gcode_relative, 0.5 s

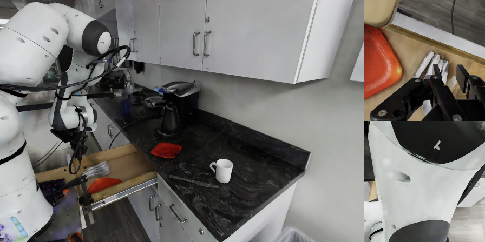R 156 423 1, -15 7 -99, -38 92 12, 28. Camera 178 -562 545, 51 78 -37, 84 -54 2

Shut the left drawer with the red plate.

G91 G1 X-51.6 Y7.3 Z-7.0 A-1.7 B2.6 C-12.1 S28.1
